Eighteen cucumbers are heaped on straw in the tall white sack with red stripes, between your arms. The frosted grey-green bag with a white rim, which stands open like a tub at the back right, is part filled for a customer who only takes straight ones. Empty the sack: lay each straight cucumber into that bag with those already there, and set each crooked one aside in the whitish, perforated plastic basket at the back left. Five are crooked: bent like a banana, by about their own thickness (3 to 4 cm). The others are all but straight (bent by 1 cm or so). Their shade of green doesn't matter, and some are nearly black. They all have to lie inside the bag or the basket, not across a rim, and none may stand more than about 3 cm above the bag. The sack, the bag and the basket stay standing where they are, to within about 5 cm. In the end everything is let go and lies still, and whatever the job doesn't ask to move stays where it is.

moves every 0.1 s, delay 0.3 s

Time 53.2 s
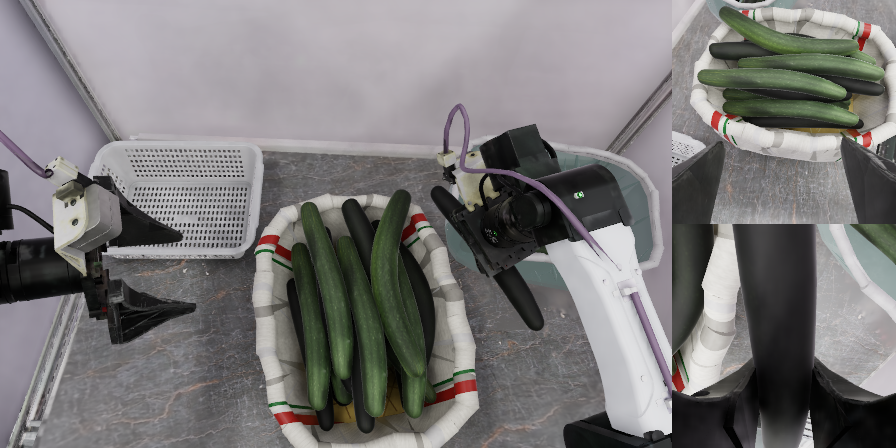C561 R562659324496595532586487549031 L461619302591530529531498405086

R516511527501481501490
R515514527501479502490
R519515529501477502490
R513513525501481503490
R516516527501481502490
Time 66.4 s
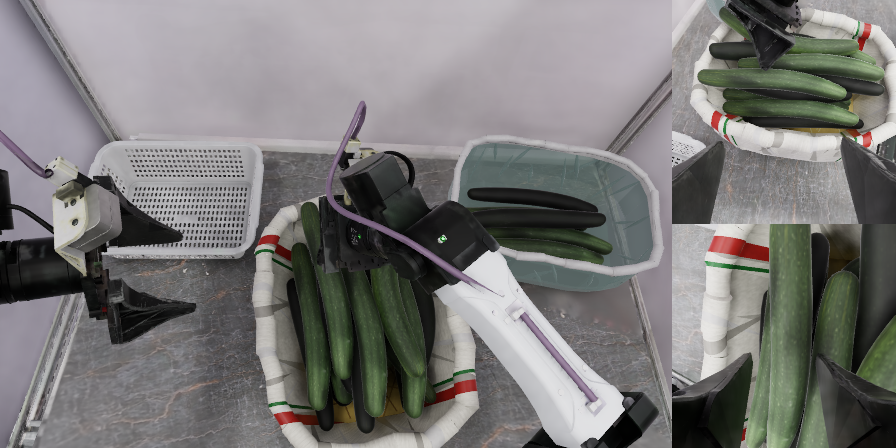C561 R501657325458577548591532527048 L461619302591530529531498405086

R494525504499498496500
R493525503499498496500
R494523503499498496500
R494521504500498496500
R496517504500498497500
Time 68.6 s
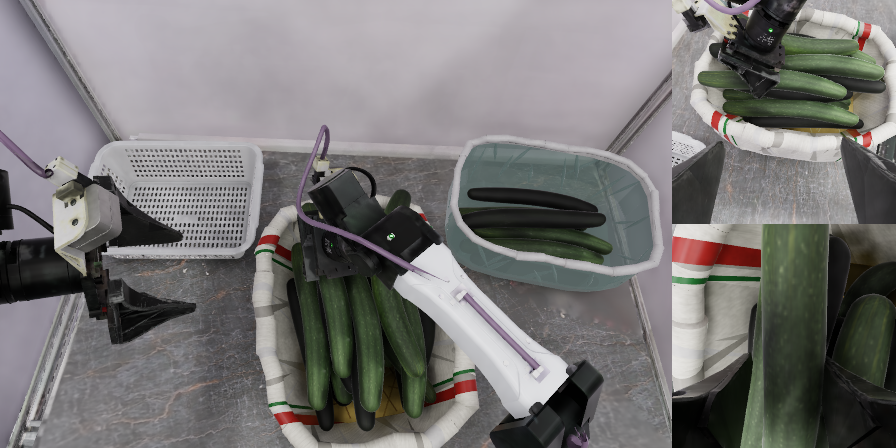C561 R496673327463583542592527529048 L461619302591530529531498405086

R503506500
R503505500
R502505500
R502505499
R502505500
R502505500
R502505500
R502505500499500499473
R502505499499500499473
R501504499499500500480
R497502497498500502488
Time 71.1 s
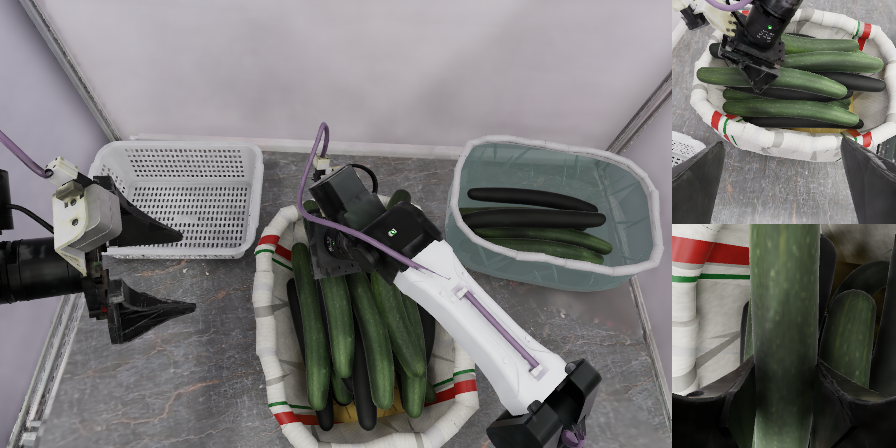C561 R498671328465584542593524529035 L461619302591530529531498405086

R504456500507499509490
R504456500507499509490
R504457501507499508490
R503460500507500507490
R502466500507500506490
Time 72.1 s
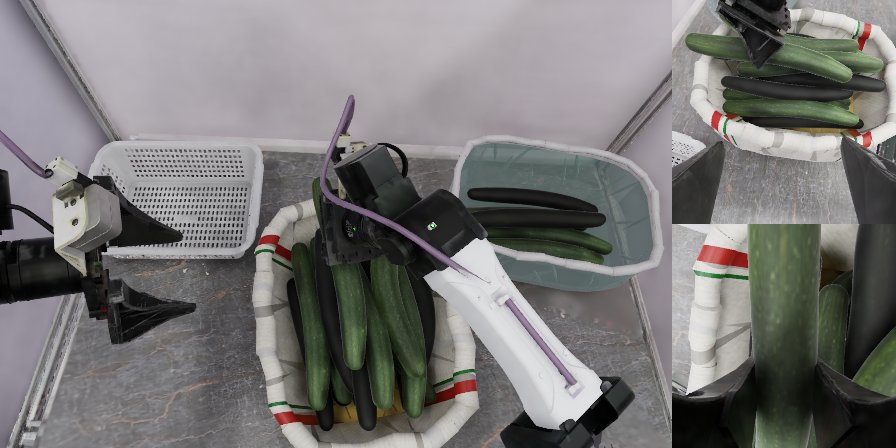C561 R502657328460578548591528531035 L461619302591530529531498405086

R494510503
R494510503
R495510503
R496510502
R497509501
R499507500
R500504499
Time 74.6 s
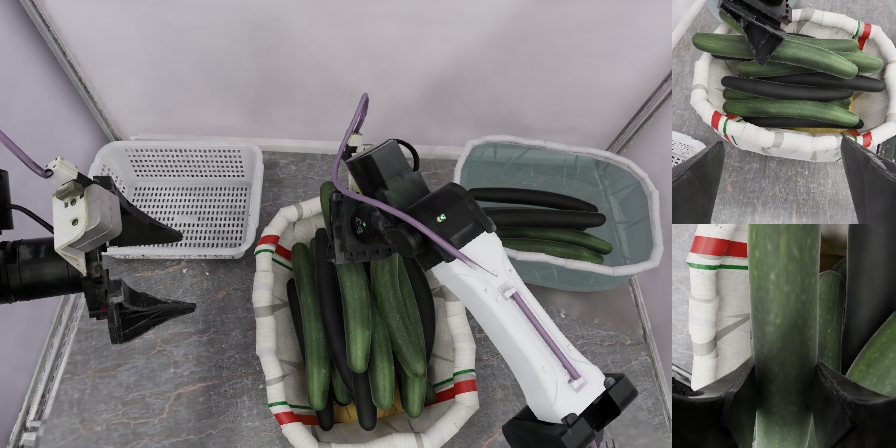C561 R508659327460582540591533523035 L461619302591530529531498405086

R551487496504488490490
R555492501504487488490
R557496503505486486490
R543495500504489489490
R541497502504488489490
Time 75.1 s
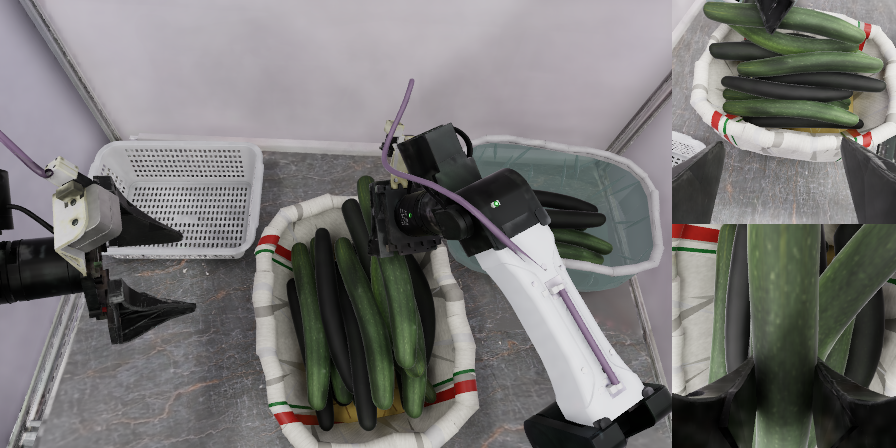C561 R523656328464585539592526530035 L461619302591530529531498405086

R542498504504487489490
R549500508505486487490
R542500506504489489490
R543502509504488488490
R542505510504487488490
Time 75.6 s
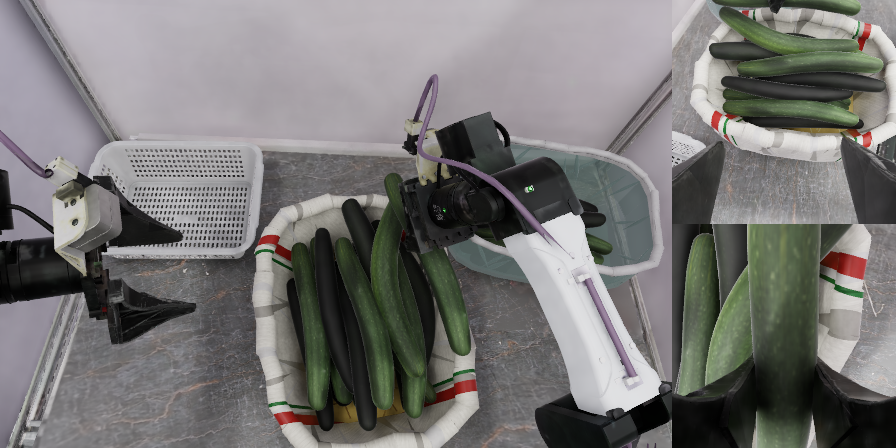C561 R536657332469587539590513542035 L461619302591530529531498405086

R546508514504485486490
R540508511503488488490
R541511515503488488490
R540514518503487487490
R543518523503485486490
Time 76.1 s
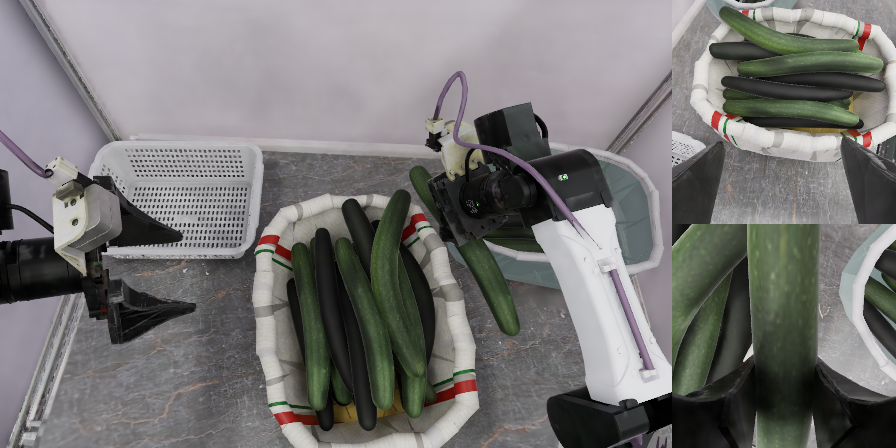C561 R551658337474587542585501553035 L461619302591530529531498405086

R536517520502488488490
R538517523503488488490
R537514525505487488490
R541513529507485488490
R535512524505488490490
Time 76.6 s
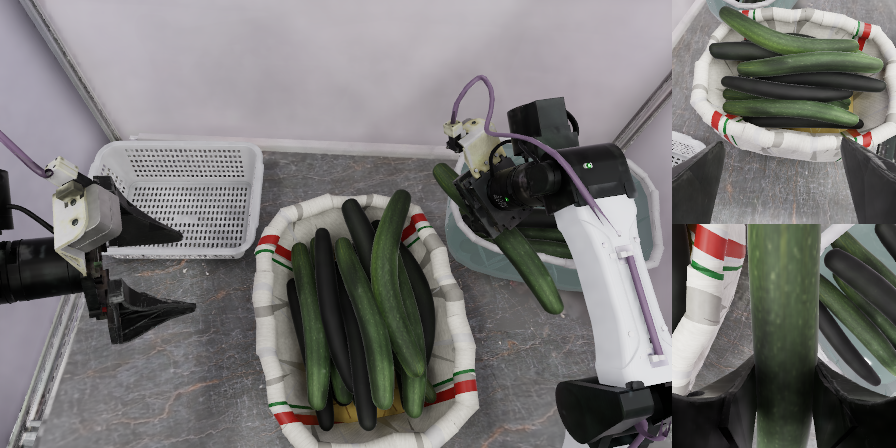C561 R563662343478588541577490562035 L461619302591530529531498405086

R536515526505488490490
R534517528505486489490
R536517532507484489490
R530514526506487491490
R532514528506487491490
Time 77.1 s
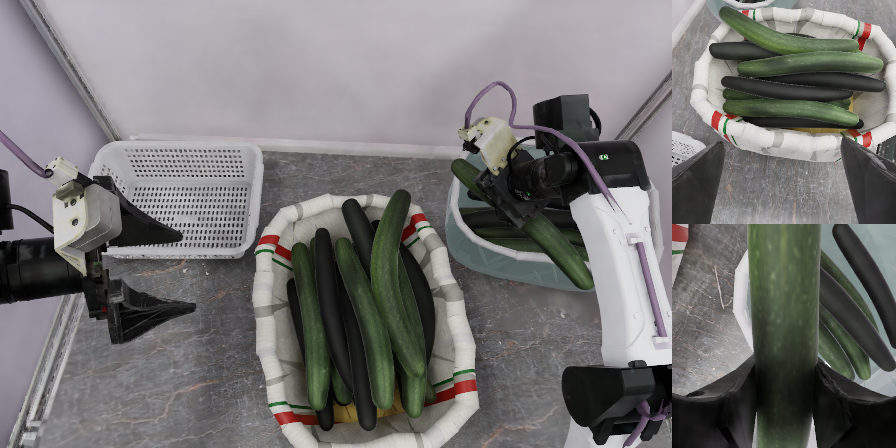C561 R574665351482587545567478571035 L461619302591530529531498405086

R531515529507486491490
R532519533507484490490
R528517528506487492490
R528517529507487492490
R527516531509485492490
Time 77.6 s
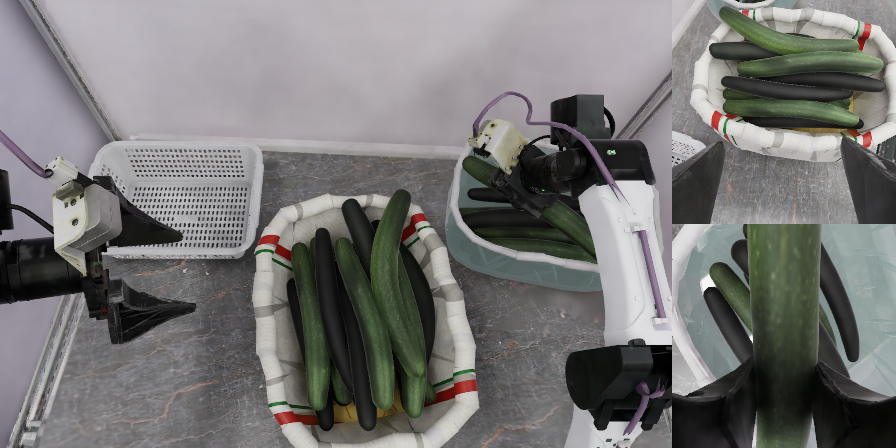C561 R584671361483586548554467578035 L461619302591530529531498405086

R527518536510483491490
R523517530508486493490
R523524529507486493490
R520525530508485493490
R520525535510483493490
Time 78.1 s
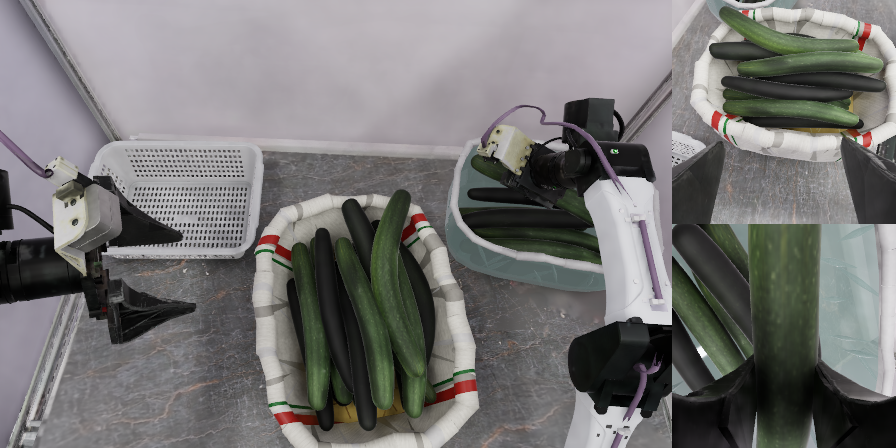C561 R593679371482584552540458582035 L461619302591530529531498405086

R517520528509486494490
R515529526507486495490
R513530525507486496490
R511534527508484496490
R510529520506487497490
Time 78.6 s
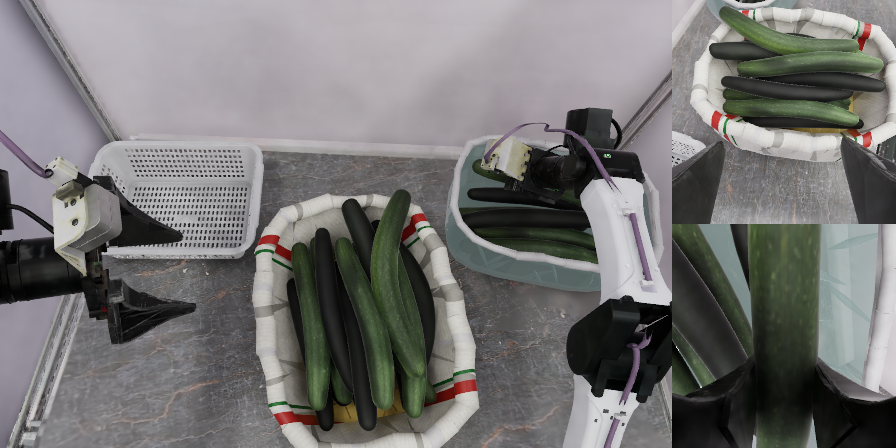C561 R598690380478581555524450583035 L461619302591530529531498405086

R509534517505489499490
R508535514504490501490
R507533514505490503490
R506533511504492502490
R506531506502495501490
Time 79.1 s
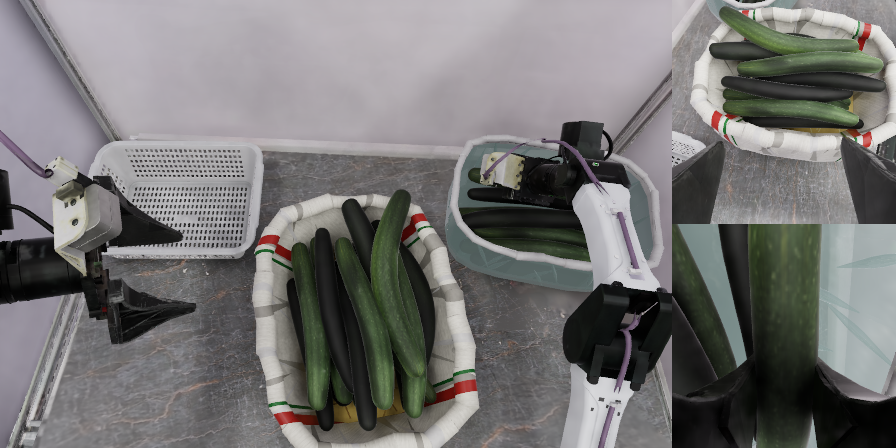C561 R599701386473579555514447583035 L461619302591530529531498405086

R506521503502496500490
R505515503502497500490
R505516500501497500514
R505516498500497500514
R505517496499497500512
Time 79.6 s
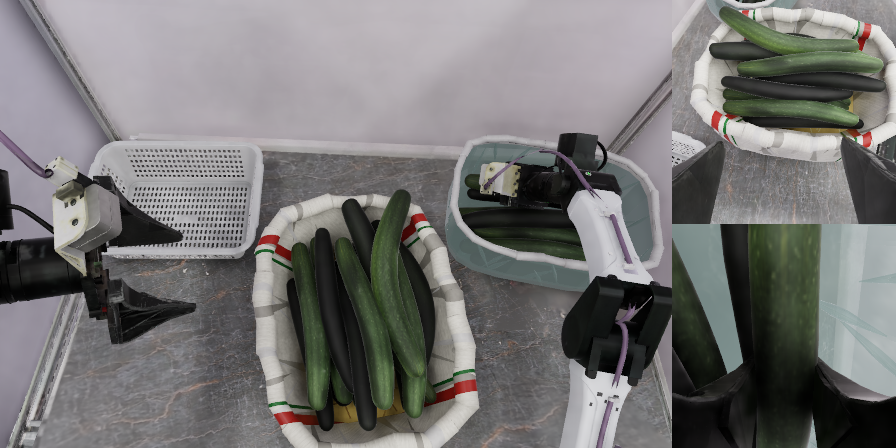C561 R600708389469576557512443582035 L461619302591530529531498405086

R505521492495498500500
R505521490494499500500
R505521490494499500500
R505521490494499500500
R505519489494500500500
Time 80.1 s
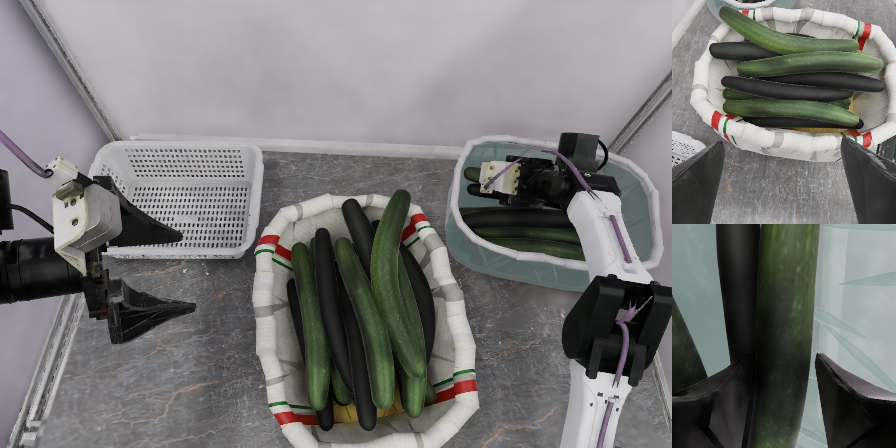C561 R600707391469574560510440579047 L461619302591530529531498405086

R505516488494500500500
R504508483494501500500
R504500479493502500500
R502484474492509502500
R501467472491516504500
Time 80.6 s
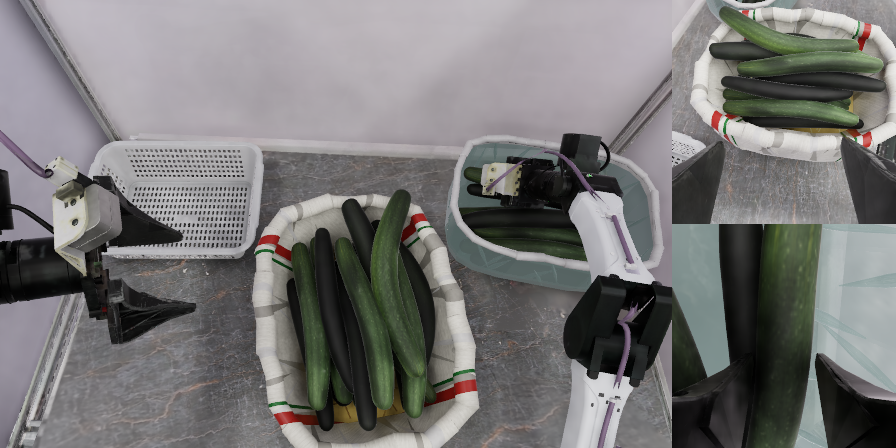C561 R600707391466573560508439579047 L461619302591530529531498405086

R499450469492524507500
R497435469493529508500
R494425470497531509500
R489419472500531509500
R486423471501531510500
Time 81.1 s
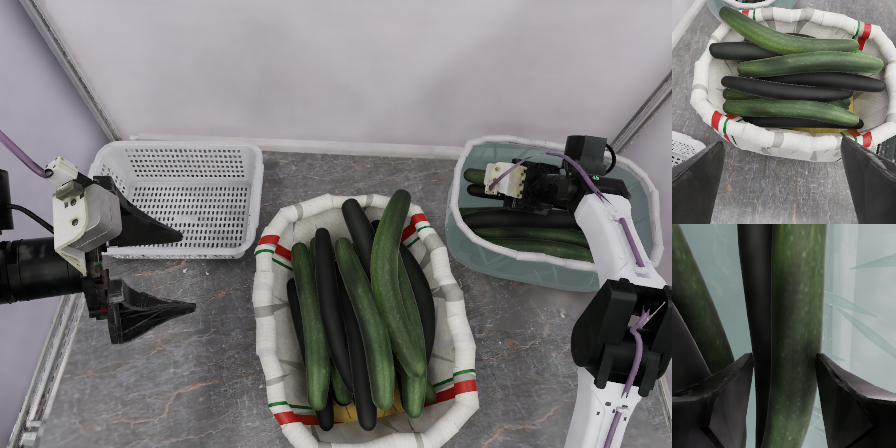C561 R601701383471576559522446581047 L461619302591530529531498405086

R487429470501532510500
R490439470502532511500
R492445469502533511500
R494453472502532511500
R495456475503531510500
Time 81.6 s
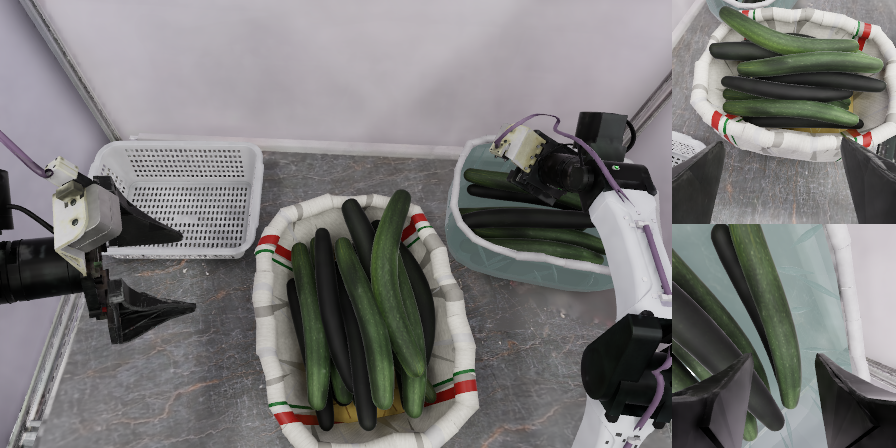C561 R596676376484572568551447568047 L461619302591530529531498405086

R497467481503523507500
R499475486503516505500
R501479490503511502500
R501483492502508501500
R501482493503506500500
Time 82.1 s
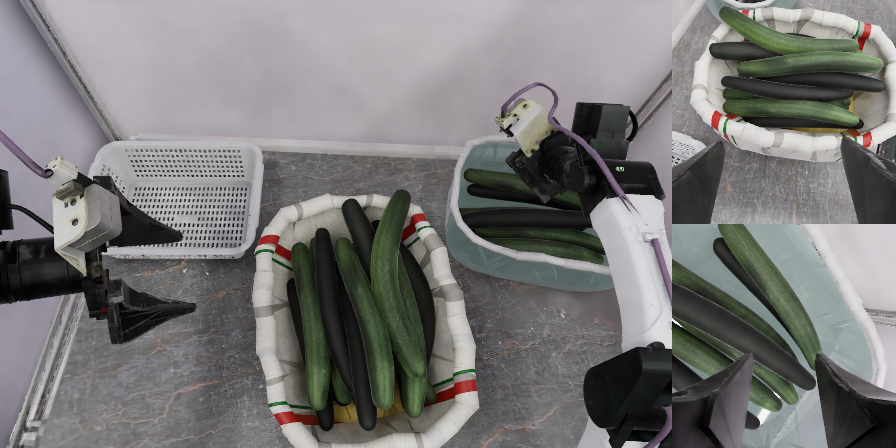C561 R593666370496570572572452551047 L461619302591530529531498405086

R500482494503505500500
R499482495503504500500
R498484496503502500500
R498490498
R500496500
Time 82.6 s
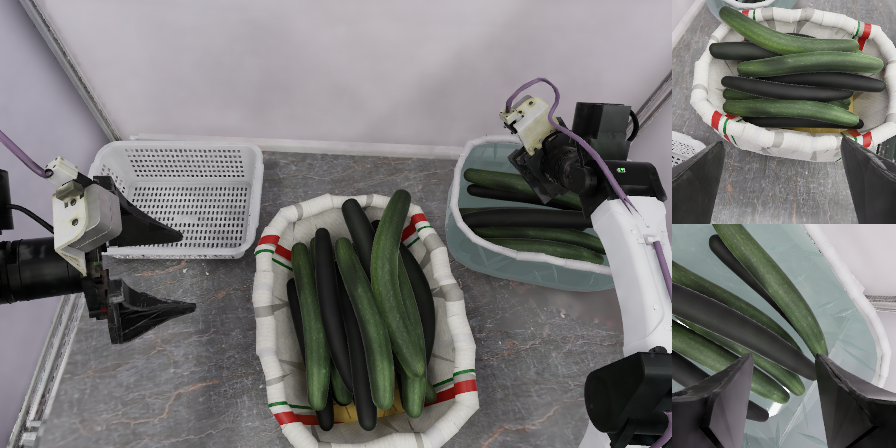C561 R593664368500569572575452546047 L461619302591530529531498405086

hold
R501502502
R501502502
R501501502
R500502502
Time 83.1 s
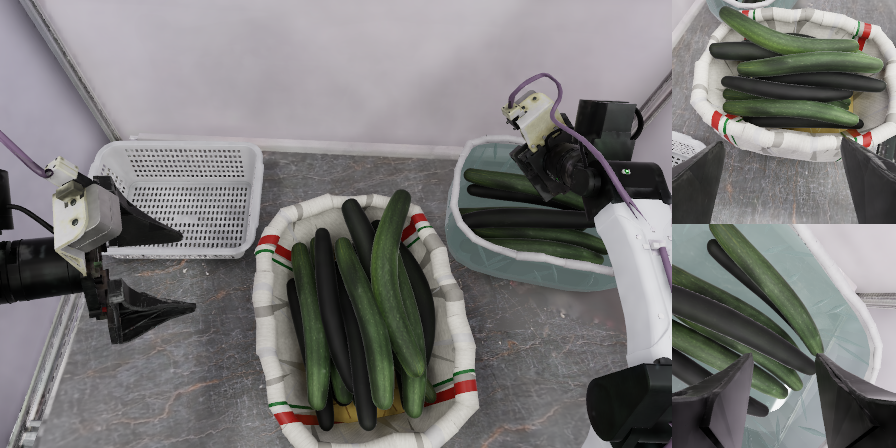C561 R593662368500568573576452544047 L461619302591530529531498405086

R500502502
R500501502
R500501502
R500501502
hold
R497496493498496503500 L507502505495497503494
R494491484497493506500 L512504510490493505494
R489485473496489510500 L519508516485489507490
R484478464496486513500 L522510522483485508494
R487474466498488511500 L515508523486485506500
R484469462500488512500 L514510527487483506493
R481471460499487513500 L515510529488482505493
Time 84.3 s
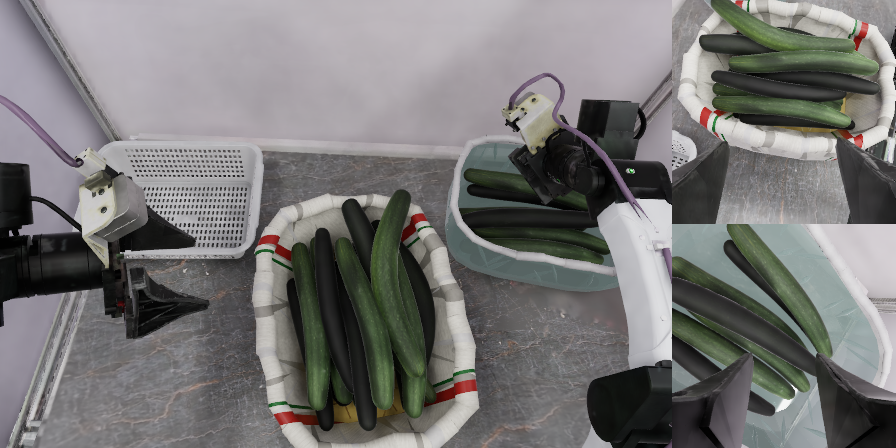C561 R590661364491571570576459551047 L467621303588538528535489407076

R479476459498486513500 L518509529489482505495
R479479456497486514500 L523510529490482504494
R478481454496486514500 L524510530491481503494
R476483452495485515500 L525510531492480503495
R481489462495488512500 L517507526495484502500
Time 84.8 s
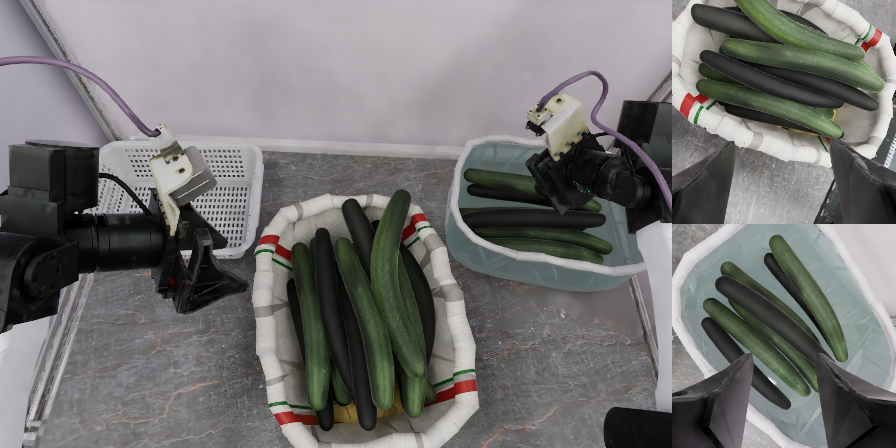C561 R585648353474566570574467559047 L475627309581550532549475416068

R480490462495487512500 L519509527495483502494
R480489460496487513500 L521509528496482501494
R478485456496486515500 L527510529495481501495
R481485462498489512500 L524508525497485501500
R480483459498488513500 L523511527497483501494
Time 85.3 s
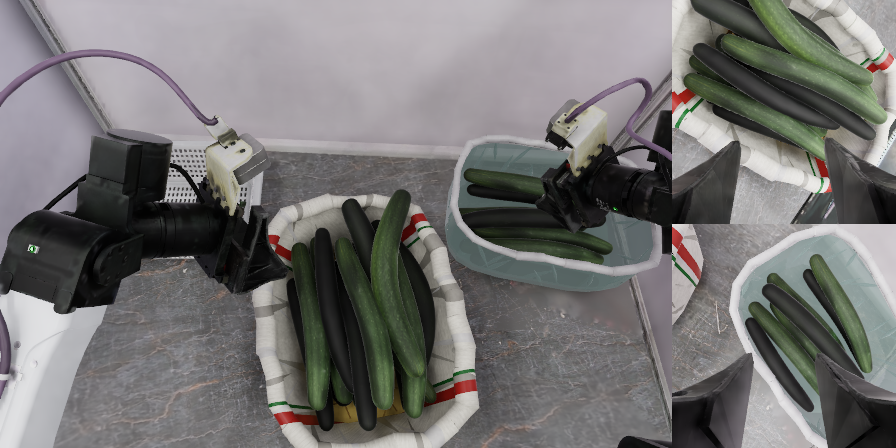C561 R579641341457563565569477568047 L483633314573558537562467429059

R478485458497487514500 L523509528498481501494
R477486454496486515500 L528508528499480500500
R481491463496489513500 L524504524500483499500
R480489461496488514500 L526507525500482499500
R479487459496488515500 L525508526500480499500
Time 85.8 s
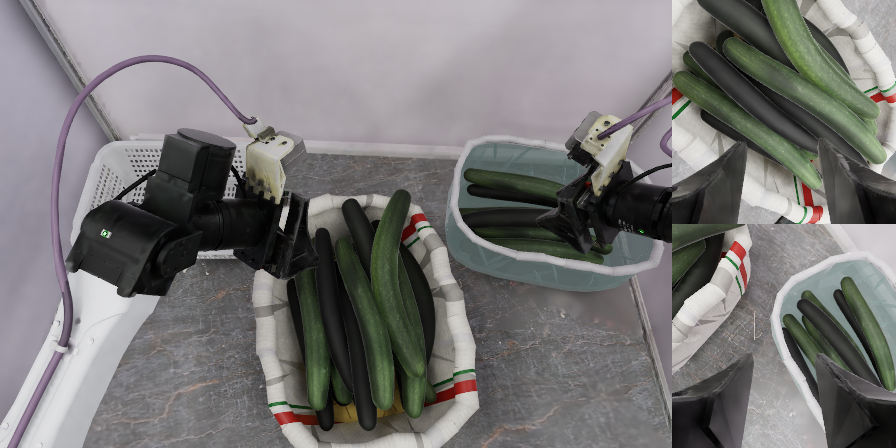C561 R573632329443555560564484575047 L494641318564565540573463443053

R479486456496487516500 L528509527500478499500
R478485455497487516500 L531512527500477499500
R479485456497487515500 L530511525501478498500
R481488461497488514500 L525507524502478498500
R485492469496490513500 L518501523504481497500
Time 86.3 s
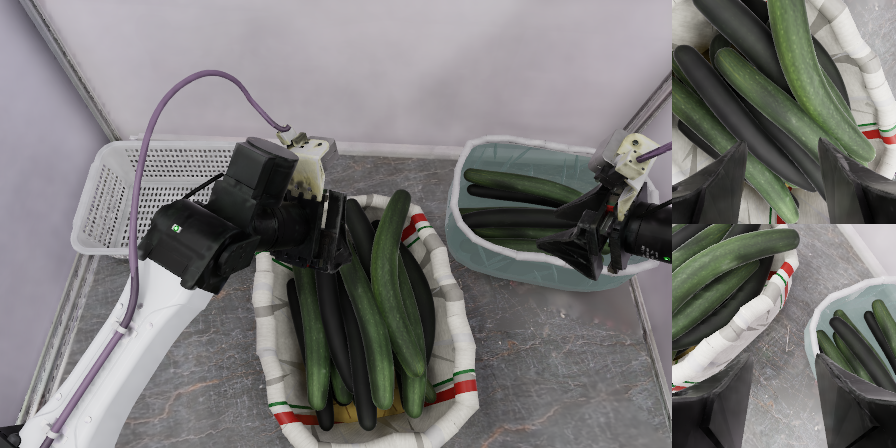C561 R568625317430547554557491582047 L504650322555571545583461460053

R488495476496492512500 L514498521505483497500
R490496479496493511500 L513497519505485497500
R491497482496494510500 L512497517505486498500
R492498483497494509500 L512498515505488498500
R492499485497495508500 L511497514505489498500
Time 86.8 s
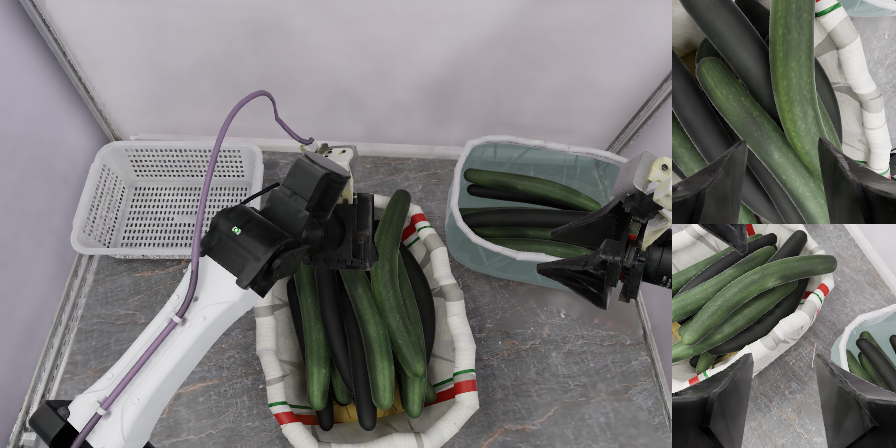C561 R563621308422539548551496586047 L511656325547573550588460476053

R493499485497495508500 L510495514506490498500
R493499486496495508500 L510496514506490498500
R494499487496495508500 L510497514505491499500
R495500489496496507500 L508496513505493499500
R495500491497497506500 L506494513505494499500
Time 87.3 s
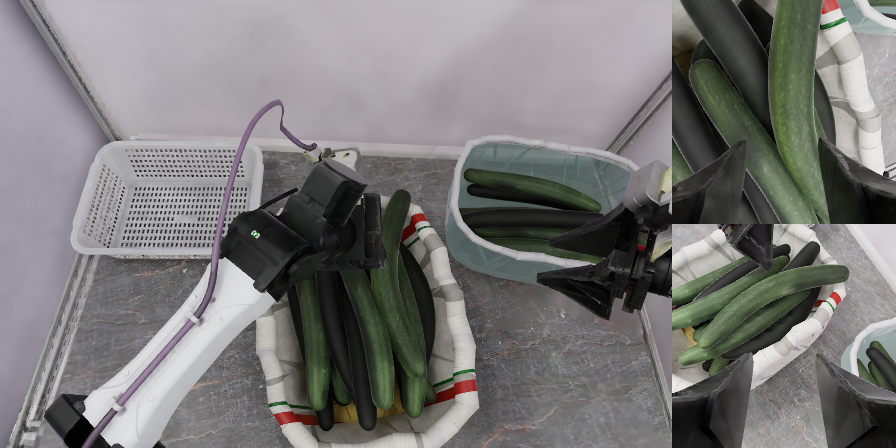C561 R562619305418535546548497588047 L514658325542574553590460484053

R496500493497497505500 L504491511506495499500
R496501494497497505500 L503489510506496499500
R496501494497497505500 L503489510506496499500
R496500494497498505500 L504489509506496499500
R497501495497498505500 L503491508505497499500
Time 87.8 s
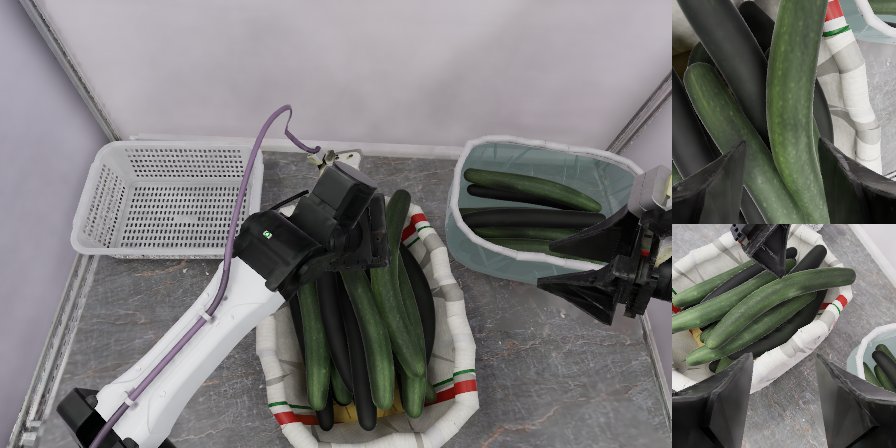C561 R562619303417534545547499588047 L515660326540574554591460487053

R498502497498499503500 L503495506504498499500
R499501497 L502498505
L501500503
hold
L500502500
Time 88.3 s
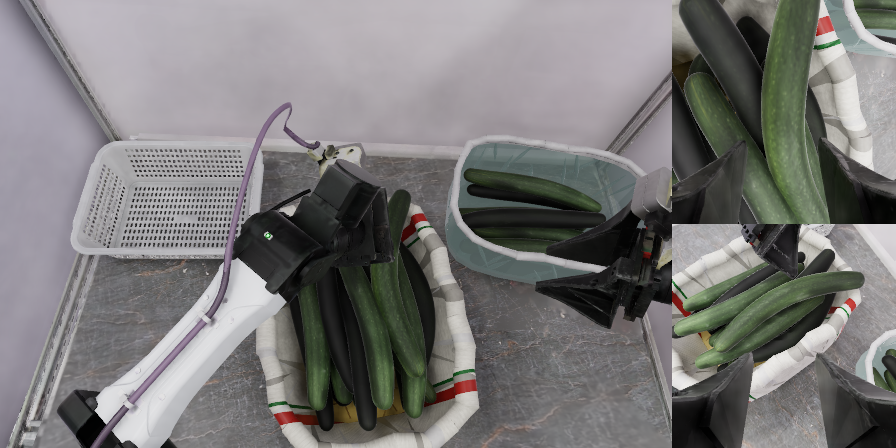C561 R561619302415532542545503589047 L516657328539571559591460488053

L500502499
L500503499
R500502502 L500502499
R500502502 L500502499
R500501502 L500502498
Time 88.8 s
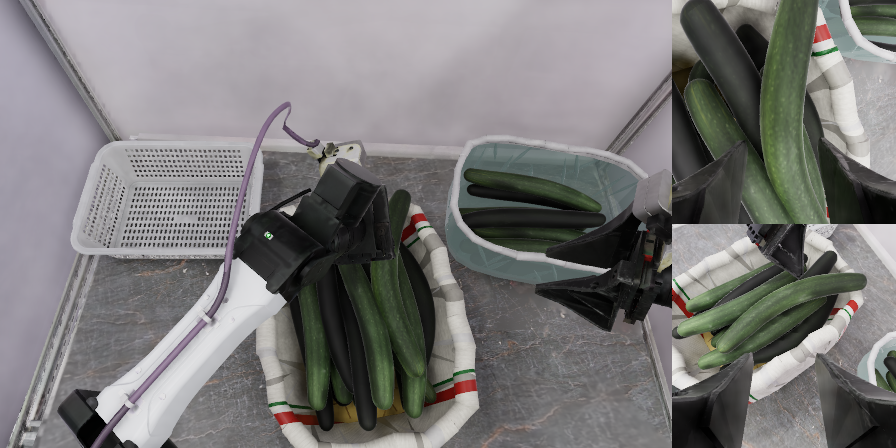C561 R561619302415531542545503589047 L516657329539570560591460488053

L500502498
L499502499
L500501498
L501503496501499504500
L503504494503497507500
L505505492505495510500
L504506491506494512500
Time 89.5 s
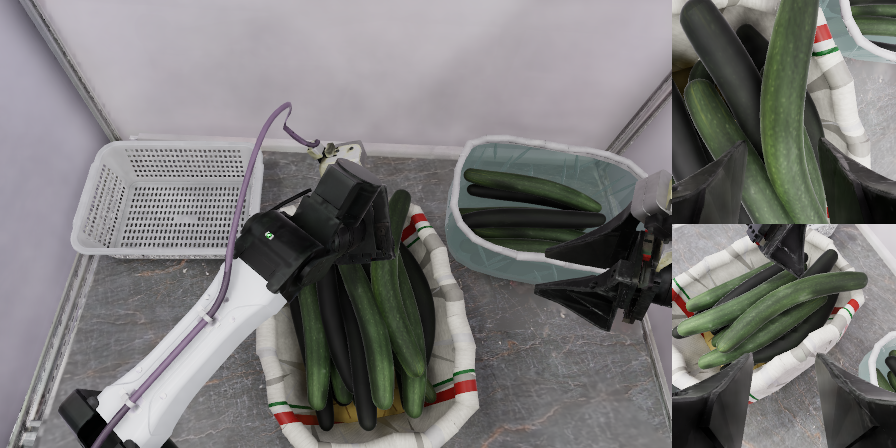C561 R561619302415531542545503589047 L516657329539570560591460488053

L501507493506492514500
L497507496506491514500
L495505497507490515500
L494502497508490514500
L493502499506491512500
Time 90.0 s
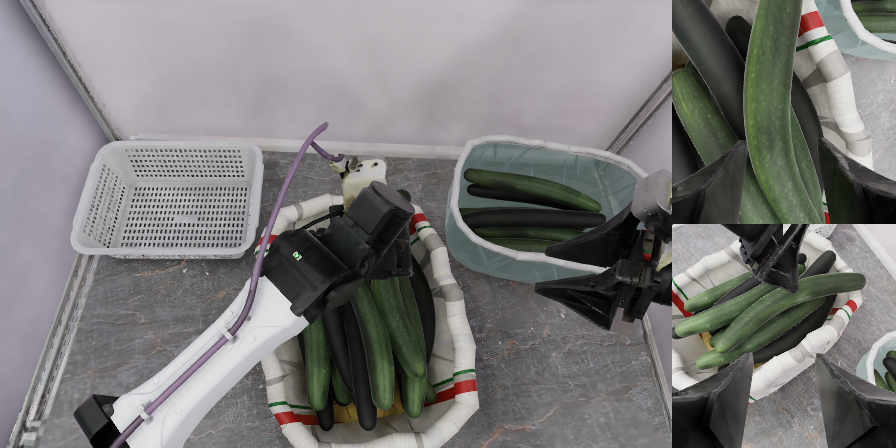C561 R561619302415531542545502589047 L521659324530570565595471488053

L491505501504493509500
L489509504501494508500
L489513504499496507500
L491521503497496508500
L492528503496497509500
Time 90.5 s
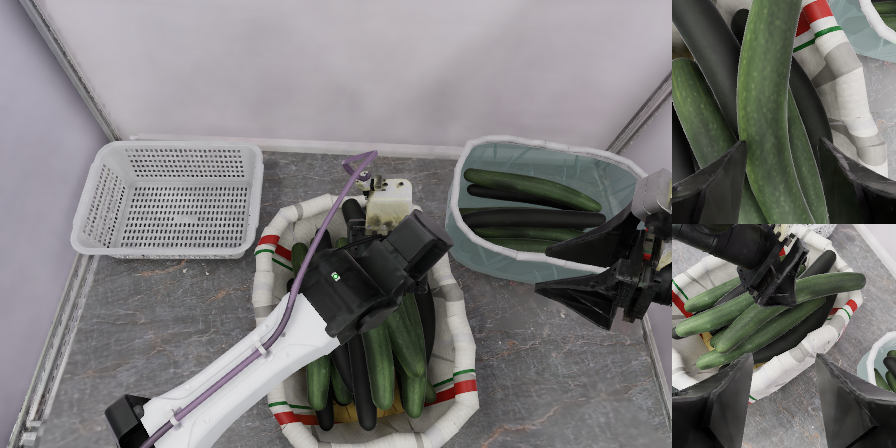C561 R561619302415531543546502589047 L523662323519568570598482490053

L492529502496497509500
L493532501495498509500
L494532501494498508500
L495533500494498508500
L495532500494499507500
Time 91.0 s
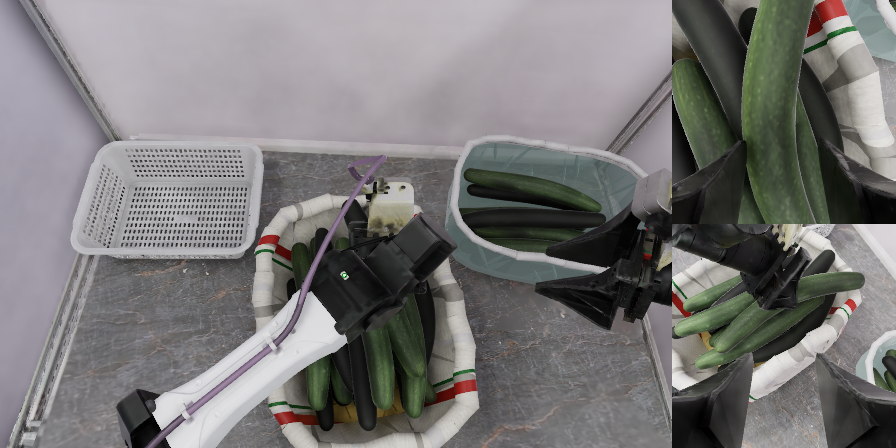C561 R561619302415532543546502589047 L522665324515569571599486492053

L494521498495499505500
L494510498497499503470
L494510498497499503470
L496509498497499502478
L498509497497500501483
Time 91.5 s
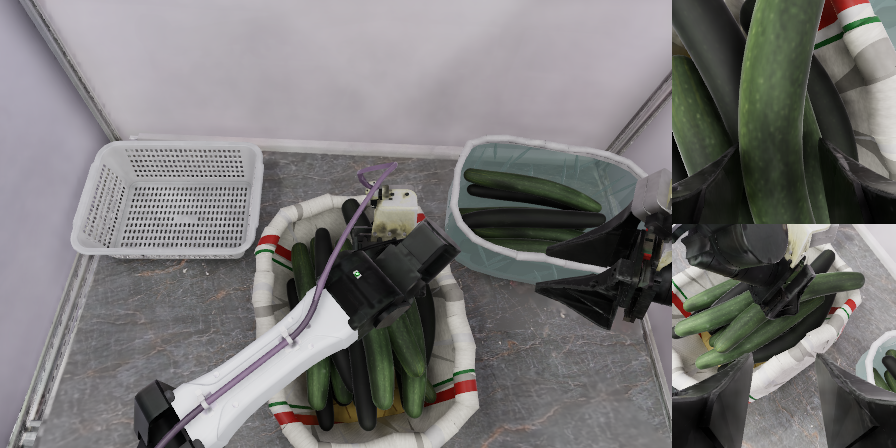C561 R561619302415532543546502589047 L522671324510572569599492494045

L498509497497500501483
L498509498497500501483
L498503498498500500490
L497498498499500499490
L496489498500499498490
L496481497502499496490
L493469498503500495490
L490457499505500494490
L487448500506500493490
L484439501507500492490
L486441500507500492490
L487443501509499493490
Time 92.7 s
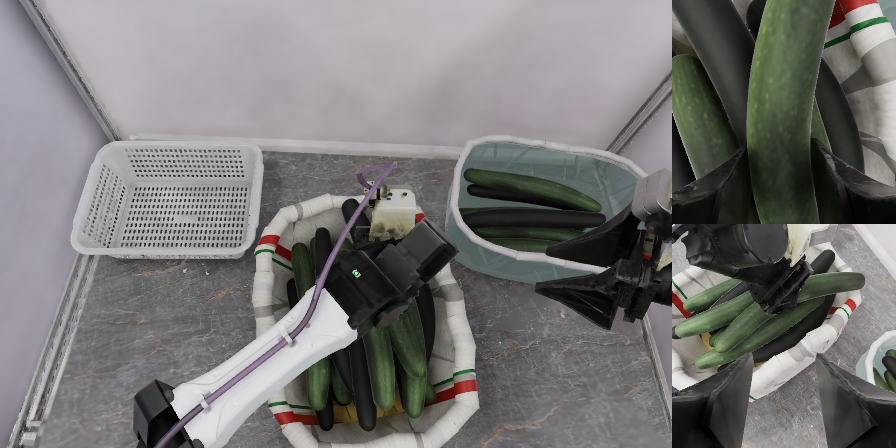C561 R561619302415532543546502589047 L522671324511572568599491494040

L488447502510499494490
L489448503510499494490
L489448503510499494490
L489448503510499494490
L490451503510499494490
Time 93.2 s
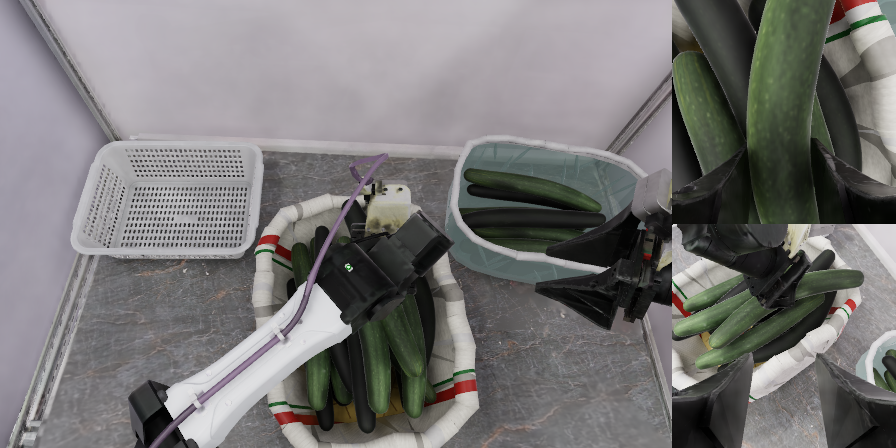C561 R561619302415532543546502589047 L521669324512574566599490494040

L492460503509499495490
L495474503507499497490
L499491503504499499490
L503506504
L505512504
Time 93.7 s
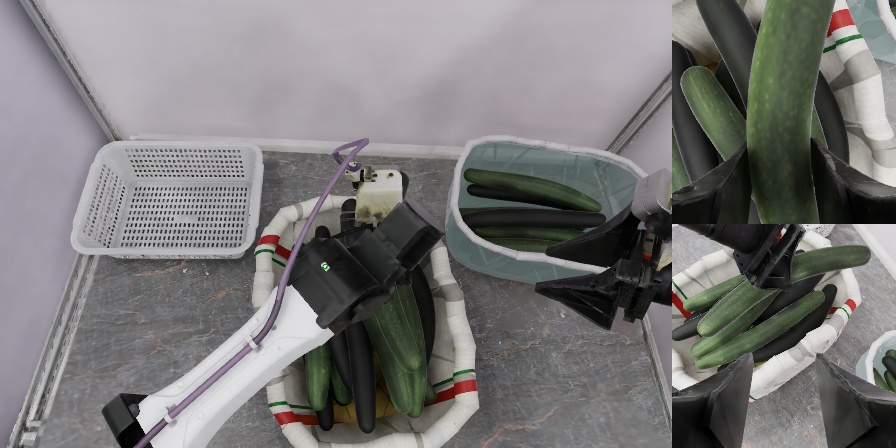C561 R561619302415532543546502589047 L517655324516568572598484493040

L505512504
L506512504
L505512503
L504513502
L503513501498500502490
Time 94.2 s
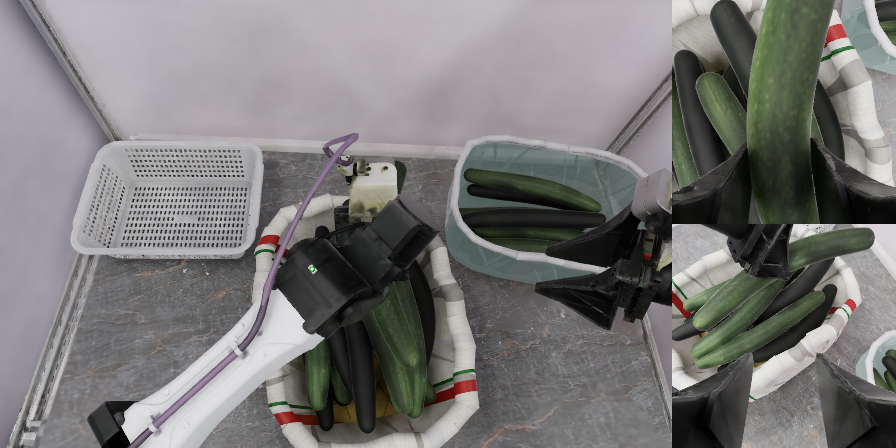C561 R561619302415532543546502589047 L517653324516566574598483493040

L502510500
L501504499
hold
L500497498
L500497498
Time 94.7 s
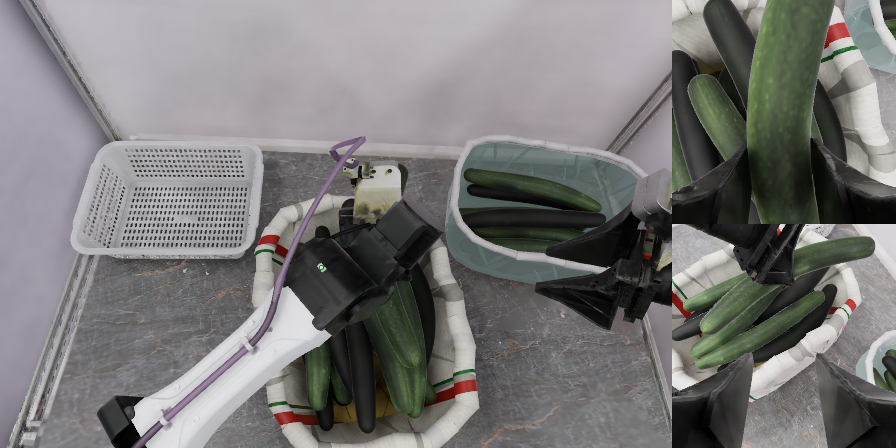C561 R561619302415532543546502589047 L518657325515567573599485493040

L500497498
L499497499
L499497499
L499497499
L499497499
L499497499
L488494504498498498490
L478492509497496497490
L465490514496493496490
L456487518496491495490
L461484514497493494490
L462482511498493493490
L464479507499494493490
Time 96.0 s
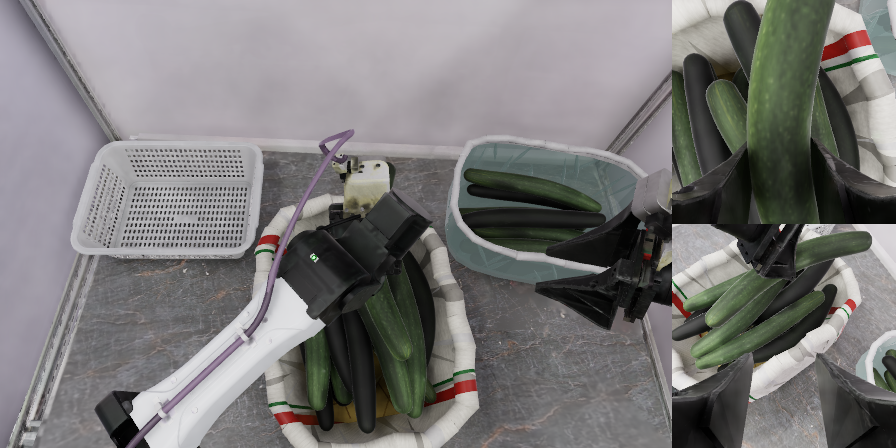C561 R561619302415532543546502589047 L510658330509569571599486500040

L461478508499493492490
L470483504499495494490
L468488504498494494490
L467491504497494495490
L462492506497493494490
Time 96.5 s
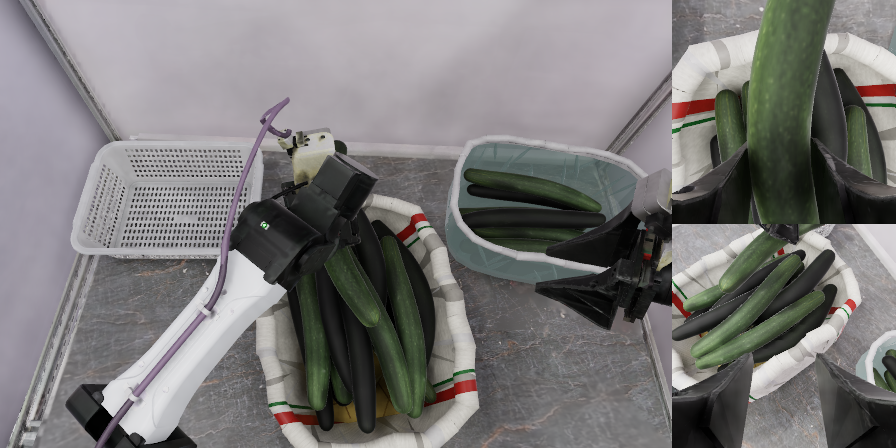C561 R561619302415532543546502589047 L495655338503570572598484512040

L467492504498494495490
L464491505499493495490
L465492504499493495490
L462494505498492495490
L469495504498493495490
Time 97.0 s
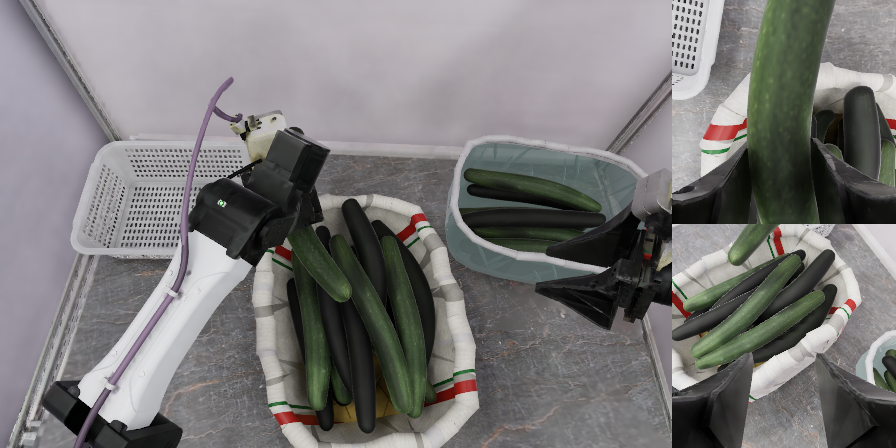C561 R561619302415532543546502589047 L482655343496571570596483523040

L466497504498492495490
L467499504499492495490
L463500507499491495490
L470500505499493495490
L469499507500492495490
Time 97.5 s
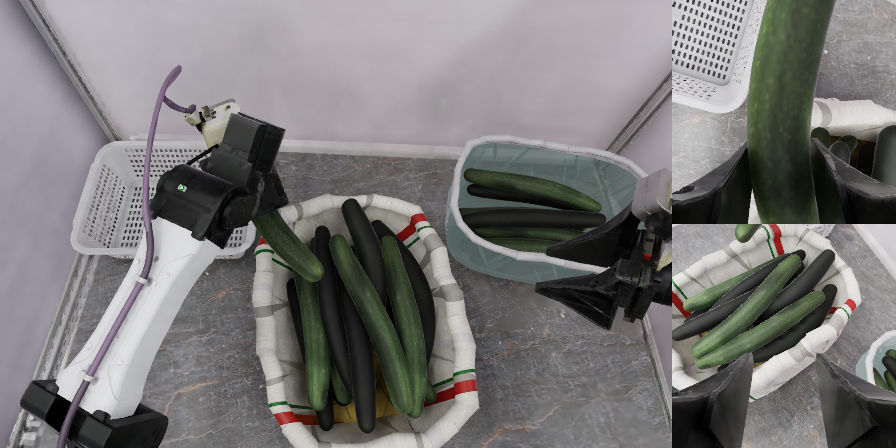C561 R561619302415532543546502589047 L469655348489572569592482534040

L469502507500492496490
L465505509500491496490
L471506508500493496490
L470510510499492496490
L470513512500491496490
